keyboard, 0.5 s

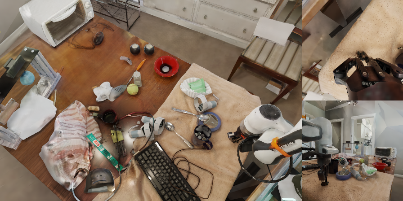R 428 1029 315, 0 100 0, -100 0 -7, 25. Camera 1046, 0 89 46, 100 0 0

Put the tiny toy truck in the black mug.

> a43 r93 w1 q6 x25
